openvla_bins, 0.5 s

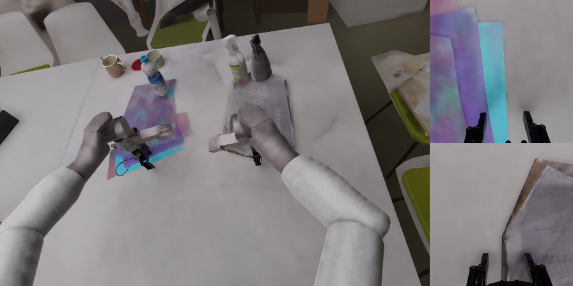R 148 35 921, 23 33 92, -1 -94 34, 53. L -247 64 1024, 22 42 88, 28 84 -47, 53. Camera 853, -23 -50 -83

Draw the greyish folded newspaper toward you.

131 131 134 128 128 128 189 129 131 135 127 129 130 192
